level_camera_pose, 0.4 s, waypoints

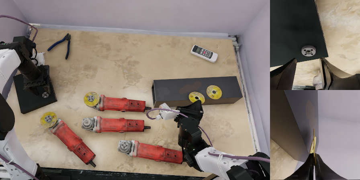R 264 716 270, 20 28 94, 3 -96 27, 1. L -387 760 336, 0 100 0, 99 0 16, 46. Camera 822, 2 91 41, 100 -2 0
R566679318520528594503404527001 L403690334500600500599500516046

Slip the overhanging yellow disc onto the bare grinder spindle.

R525672320485527595496404527000
